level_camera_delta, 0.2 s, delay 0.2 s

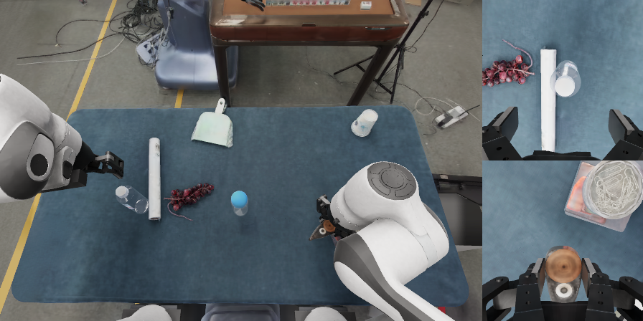R 217 707 137, -1 100 -2, 57 -1 -82, 35. L -363 583 233, 0 100 0, -99 0 -15, 85. Camera 870, -3 90 43, 100 3 0

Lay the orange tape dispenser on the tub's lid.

R508487499499500499465 L500500500500500500500
